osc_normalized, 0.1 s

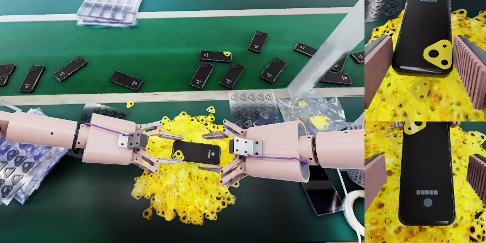R 311 -179 102, 22 67 -71, 98 -15 16, 62. L 323 -116 88, 1 -85 -52, -99 7 -14, 47. Camera 195 -128 497, 44 0 -90, -3 -100 -1

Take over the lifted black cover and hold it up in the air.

[0.000, 0.000, -0.007, 0.000, 0.000, 0.000, -0.53, 0.000, 0.000, 0.000, 0.000, 0.000, 0.000, 0.15]
